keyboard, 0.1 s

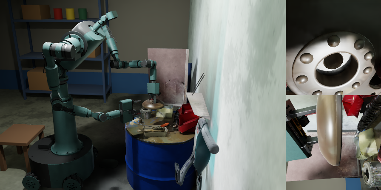R -26 696 1651, 82 0 58, 1 100 0, 86. L 74 691 1727, 0 95 -30, 29 -28 -91, 56. Camera 910, 0 34 94, 100 0 0

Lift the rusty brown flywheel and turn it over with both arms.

R> d12 f2 w7 L> x41
